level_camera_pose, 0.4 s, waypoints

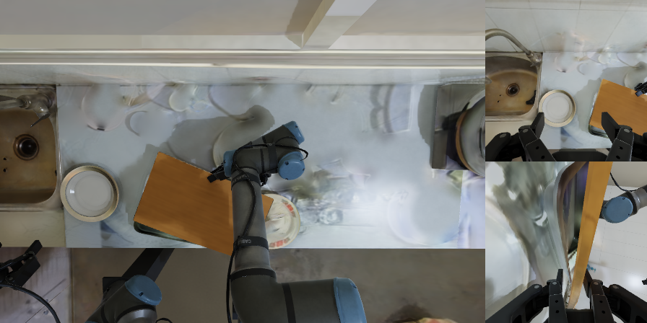R -102 944 -141, -84 25 -49, -11 -95 -29, 34. L -491 603 -236, 4 89 45, 100 -4 -1, 88. Camera 1007, 0 100 -10, 100 0 0
R475736215416525451489405471034 L377651191504589545600496499088

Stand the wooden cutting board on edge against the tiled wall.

R474731214416524452490405471000
